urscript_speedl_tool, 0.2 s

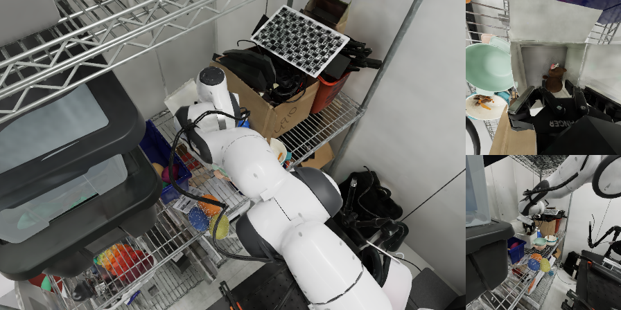R -73 980 738, -6 97 23, -71 -21 67, 54. Camera 1098, 1 85 53, 100 -1 0

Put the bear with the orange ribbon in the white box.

speedl(in_tool([-0.016, 0.000, -0.181, 0.01, 0.01, 0.03]), a=5)
rq_move(100)
